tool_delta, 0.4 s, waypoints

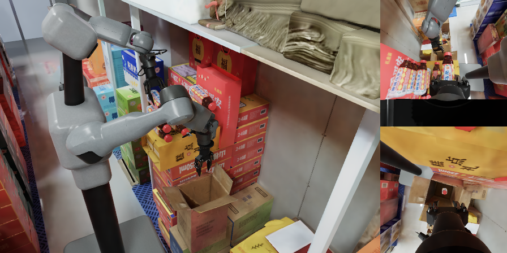R 64 951 1022, 0 100 0, 74 0 68, 62. L -155 652 1197, 25 92 -29, -86 7 -50, 55. Camera 1428, 0 55 83, 100 0 0

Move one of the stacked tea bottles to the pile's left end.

R500500500500500500501 L493512515500502500482
